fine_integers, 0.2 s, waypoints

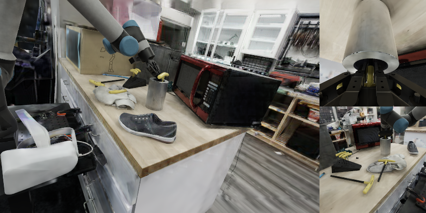R 642 -49 163, 41 -53 -74, 79 61 0, 12. Camera 136 -660 325, 62 69 -37, 78 -60 19
64219,-4924,16251,10824,21950,-4149,1175

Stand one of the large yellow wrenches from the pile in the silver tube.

64007,-4802,15408,10747,21935,-4155,22
